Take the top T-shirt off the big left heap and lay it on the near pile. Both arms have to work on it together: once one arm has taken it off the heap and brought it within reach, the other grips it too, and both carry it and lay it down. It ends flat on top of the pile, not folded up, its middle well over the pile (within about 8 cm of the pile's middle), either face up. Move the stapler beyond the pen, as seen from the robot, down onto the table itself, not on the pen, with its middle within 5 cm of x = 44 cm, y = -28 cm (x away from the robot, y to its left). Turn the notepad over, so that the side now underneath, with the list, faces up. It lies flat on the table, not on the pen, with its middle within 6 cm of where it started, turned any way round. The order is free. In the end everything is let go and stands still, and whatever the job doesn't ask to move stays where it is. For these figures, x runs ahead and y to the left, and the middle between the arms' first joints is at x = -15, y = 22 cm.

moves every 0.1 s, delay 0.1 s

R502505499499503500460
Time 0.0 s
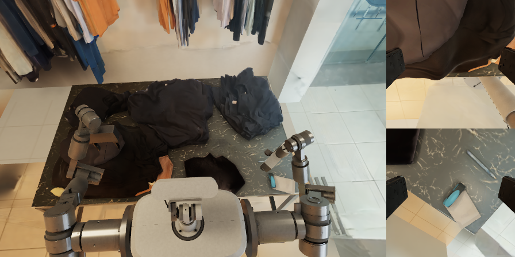C556 R597795392499597523574485565094e632781342 L385774405502600502600498504093e361755363

R504511496498505500460 L501498502
R509523494496511501480 L501498502
R514534493495517502500e510509473
R518543491493521503500e510511468
R521549489492523503500
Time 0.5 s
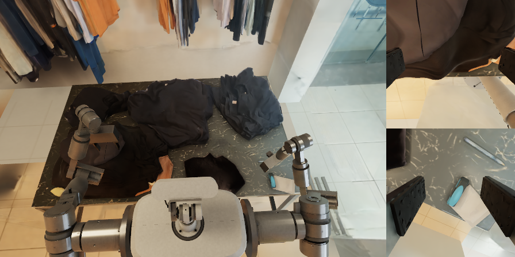C556 R603809391501599517589492545055e633784334 L385774405502600502600498504093e361755363

R520551488492524502500
R519550488492525502500
R517544490493522503500
R514538491494518503500
R509526493495512501500
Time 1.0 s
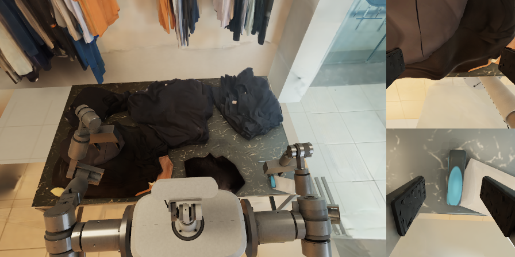C556 R614833387501600503600499503055e633790321 L385774405502600502600498504093e361755363

R505516494497507501500
R502507496499503501500
R500502497
R499501498
R499501498
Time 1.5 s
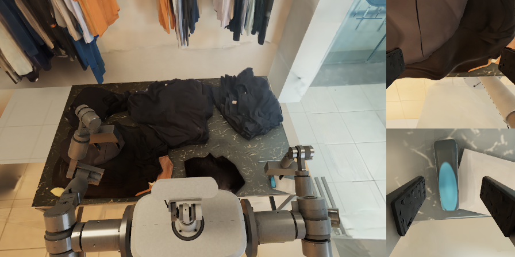C556 R616837386500600501600500497055e632791318 L385774405502600503600498504093e361755363

R499501498
R499501497
R499500498
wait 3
R499505500499498500500
R498510500499496499500
R498516500500496499500
R498521499500496500500
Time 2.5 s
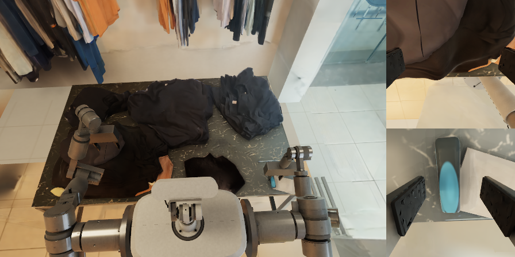C556 R615841386501600501600499501055e632791317 L385774405502600503600498504093e361755363

R499518499
R500513499
R500506500
hold
hold
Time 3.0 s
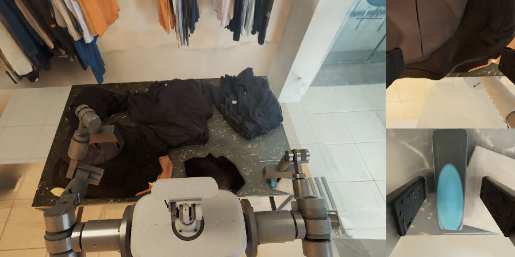C556 R615847386501600500600499503055e632792315 L385774405502600503600498504093e361755363

hold
R500500500500500500460
R500500500500500500460
R500500500500500500478
R500500500500500500486
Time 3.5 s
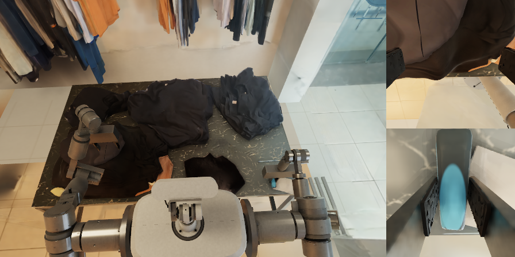C556 R615847386501600500600499503027e632792315 L385774405502600503600498504093e361755363

R500500500500500500486
R500500500500500500486
R500494500
R500487500
R500476503
R500466508
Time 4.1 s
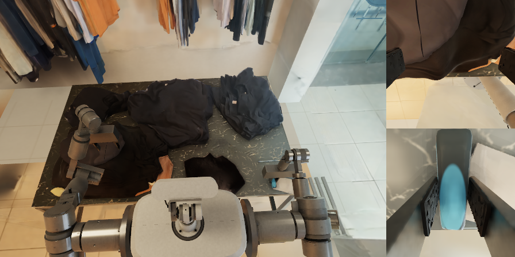C556 R615842386501600499600499503027e631791319 L385774405502600503600498504093e361755363

R500477528
R500490545
R499496553
R498498557
R498498558
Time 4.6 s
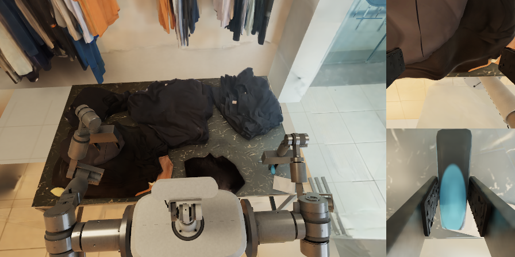C556 R614836408501600499600499503027e627784338 L385774405502600503600498504093e361755363

R498498558
R498498557
R498498557
R499507548
R499515539
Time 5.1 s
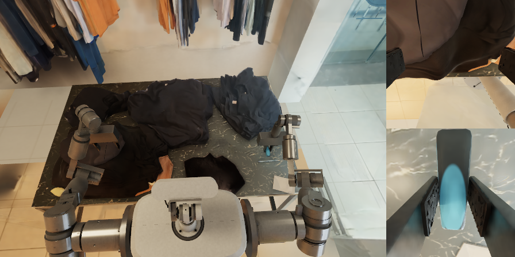C556 R612837438500600500600500503027e619773360 L385774405502600503600498504093e361755363

R499521520
R498524506
R499519500
R499512500
R500506500
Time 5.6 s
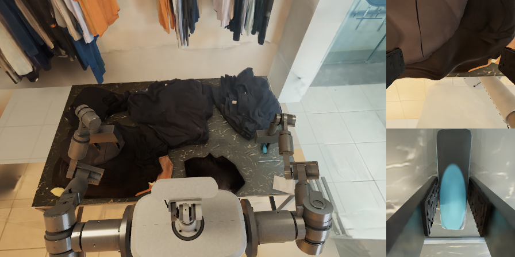C556 R612847443500600500600500503027e615769365 L385774405502600503600498504093e361755363

hold
hold
hold
R500500500501500500518
R500499500501500500518
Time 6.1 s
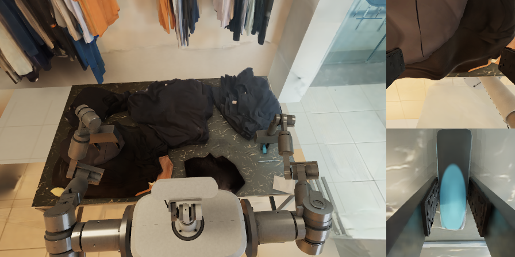C556 R612847443501600500600499503039e615769365 L385774405502600503600498504093e361755363

R500500499500500501506
hold
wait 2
R500493500
R499486500
R500472499500501499500
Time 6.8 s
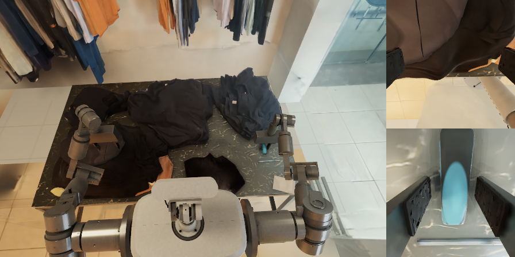C556 R611845442501600500600499504044e615770364 L385774405502600503600498504093e361755363

R500461498501502499500
R503470488505510493540
R505483478508519488540
R505497466511524484529
R506504461513528481510
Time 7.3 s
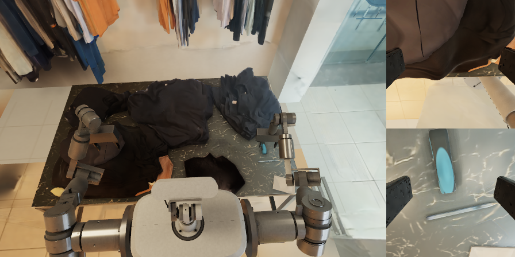C556 R614831435518598512595485474092e615777355 L385774405502600503600498504093e361755363

R505506458513530480500
R505505458513530480500
R505505459513529480500
R505504459514530480500
R504503459514530480500
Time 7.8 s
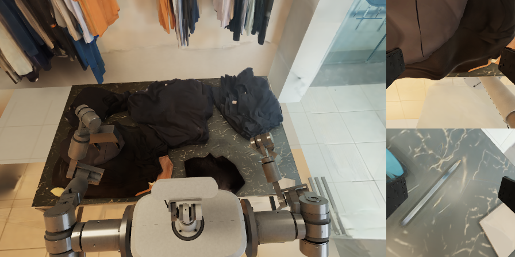C556 R619833413561578513553472420094e605791338 L385774405502600503600498504093e361755363

R505502459513530480500
R504502459513531480500
R503502459513531480500
R503503463512527482500
R503504467510525484500
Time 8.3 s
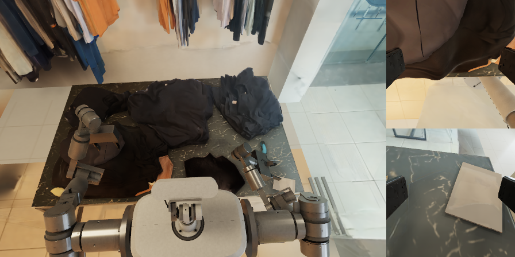C556 R622834391585551487491491401094e591794334 L385774405502600503600498504093e361755363

R502513476507517489500
R500521487504510493500
R500520494501505497500
R500516499
R500509500
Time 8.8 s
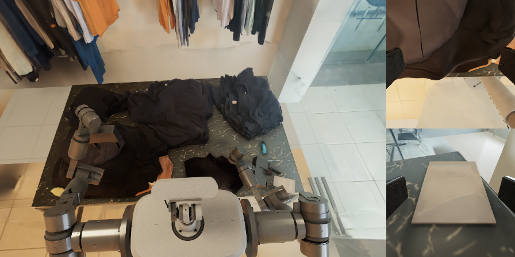C556 R623843383587541474472500404094e584793335 L385774405502600503600498504093e361755363

R500502499
hold
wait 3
R500502499500497500500
R499504497500493500500
R499507497500494501500
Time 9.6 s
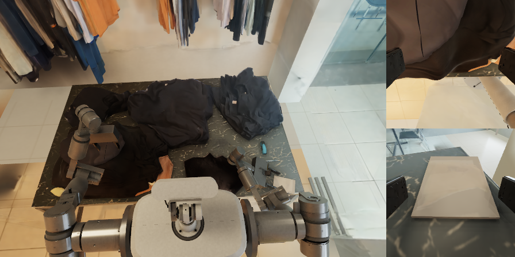C556 R622844383588542479476500403094e584794334 L385774405502600503600498504093e361755363

R500509497500497501500
R501508498
R500507500
R500504500
R500502500
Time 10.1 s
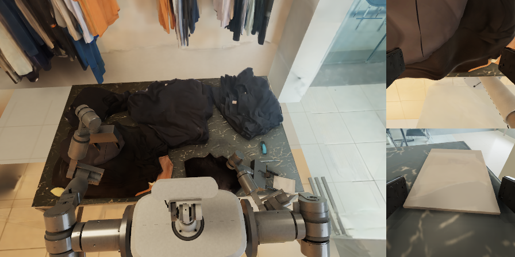C556 R622847383589542481480500402094e584795331 L385774405502600503600498504093e361755363

hold
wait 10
R501502501501503500500
R501502501501506500500
R500500500500500500500
R500500500
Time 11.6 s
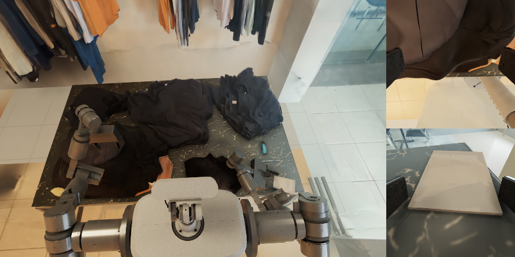C556 R623846384589541481479501402094e584795332 L385774405502600503600498504093e361755363

hold
hold
hold
R501500500500503500500
R502499500500506500500
R501499501501506501500
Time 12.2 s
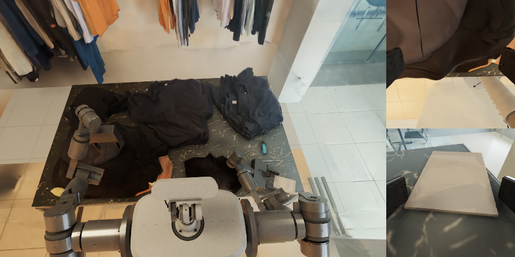C556 R623846383588541477475500403094e584794333 L385774405502600503600498504093e361755363

R501499502501506501500
R501501501500504500500
R500503500
R500504500
R500504501
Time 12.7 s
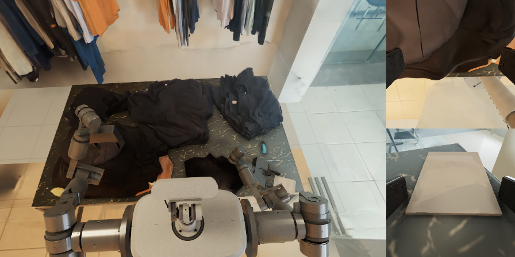C556 R624846384587542472469500405094e583792337 L385774405502600503600498504093e361755363

R500502500
hold
hold
hold
R500500501501500500486
R500500501501500500486
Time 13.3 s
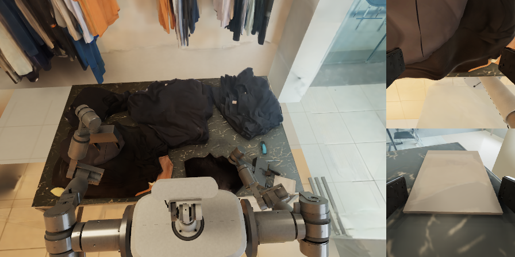C556 R624847383587541472469500405088e583792338 L385774405502600503600498504093e361755363

R500500500500500500492
R500500500500500500492
R500500500500500500492
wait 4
R500494500497499501490
R500487500495497502490
R501475500488494504490
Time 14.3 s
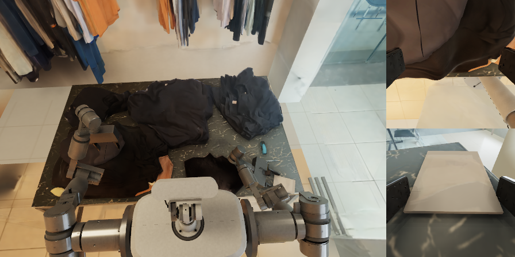C556 R623844384586543473472497404088e584792338 L385774405502600503600498504093e361755363

R502465499481491506490
R503470500474486509490
R505478502467483511490
R506481503463481512490
R507482503462479513490
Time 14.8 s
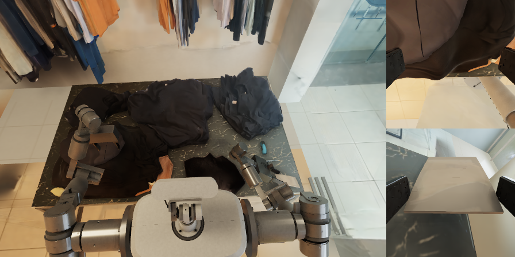C556 R625830385587541474504441419088e592792338 L385774405502600503600498504094e361755363

R507485502461479512490
R506486502461479512490
R505489502461479512490
R505492502460479512490
R504495501460480511490e510497504
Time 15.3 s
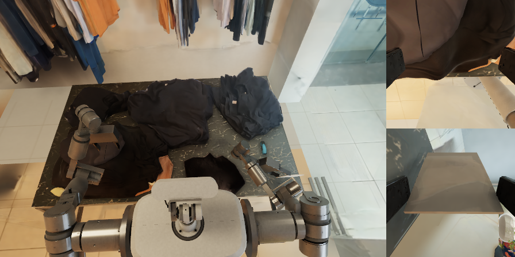C556 R627824386588542479541409493088e602790342 L385774405502600503600498504094e361755363

R503497501460480511490e508498502
R501501500460479511490
R501504500460479510490
R501506500460479510490
R500506500460479510490
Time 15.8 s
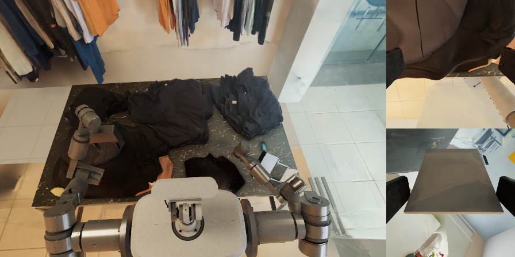C556 R628826387589542483540445574088e608788344 L385774405502600503600498504094e361755363

R500506499464482509490
R500506500468484508490
R497510501476487506490
R493514501483491504490
R490519501490495502490e482506497
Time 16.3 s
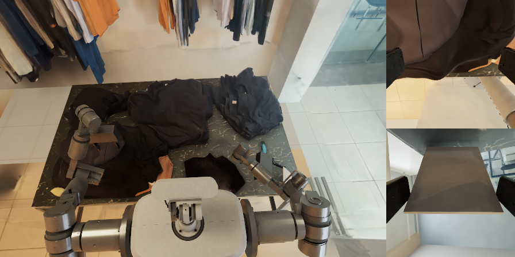C556 R627831387589542485518497598088e609787347 L385774405502600503600498504094e361755363

R487523502e476507496
R487522501
R489519502
R491516501
R493512501
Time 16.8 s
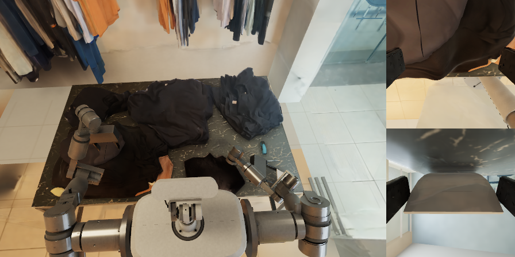C556 R621841389589543485517499599088e601788346 L385774405502600503600498504094e361755363

R497506500
hold
hold
hold
R500499500500500500514
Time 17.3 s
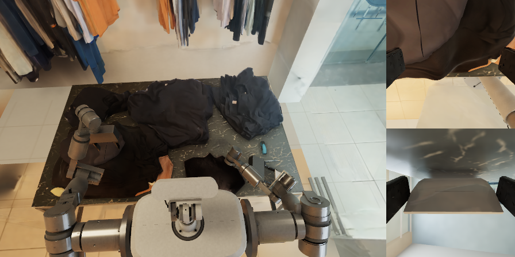C556 R620843389589543485517499599088e599789346 L385774405502600503600498504094e361755363

R500499500500500500507
hold
hold
hold
hold
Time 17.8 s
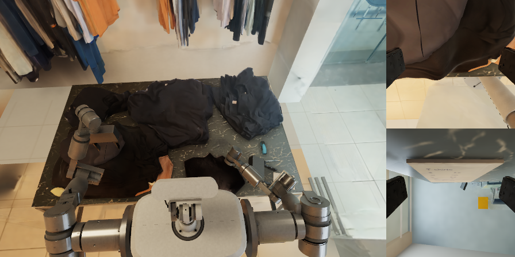C556 R620843389589543485517499599095e599789346 L385774405502600503600498504094e361755364

R498493500 L502502502500500503460
R496487500 L504503505500500507460
R493476501502502502500 L509506511500500514476e502483513
R490466503503504504500 L513509517499500520492e508476519
R490474509509510513500 L516511523499500528500
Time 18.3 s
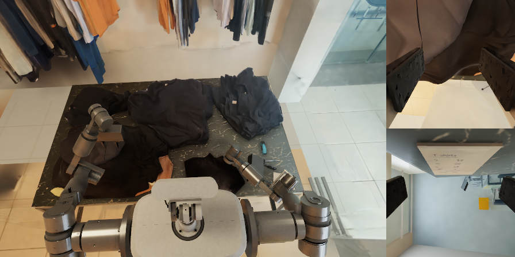C556 R616833388588545484519498598095e601787348 L388777410482598501598518505052e367749369

R489485513516516521500 L521512528500500534500
R489487515518520524500 L524512529500500535500
R488487517519521526500 L524512530499500535500
R488487518519521527500 L521518525499500530500
R488487518519521527500 L518522520500500525500
